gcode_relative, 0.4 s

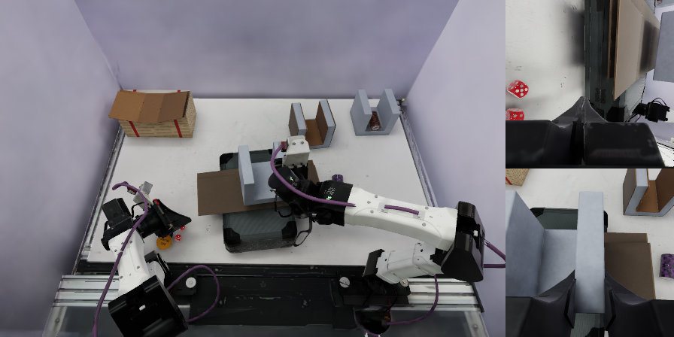R 241 -49 232, 90 15 -41, 15 -99 -3, 25. L 169 241 92, 64 -60 -47, 7 -57 82, 0. Camera -203 21 949, 54 2 -84, 0 -100 -2

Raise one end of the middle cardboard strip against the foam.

T1 G91 G1 X-6.0 Y8.9 Z-8.5 A-0.6 B0.3 C0.8 S13.9
